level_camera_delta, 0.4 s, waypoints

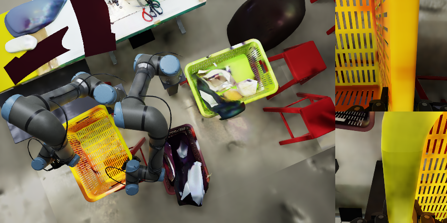R -298 1428 -244, -21 88 42, -89 0 -46, 30. L -780 1427 -179, -8 98 16, -89 0 -45, 30. Camera 2086, -3 100 6, 100 3 0

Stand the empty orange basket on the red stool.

R597506379500498500470 L594505366500497500470
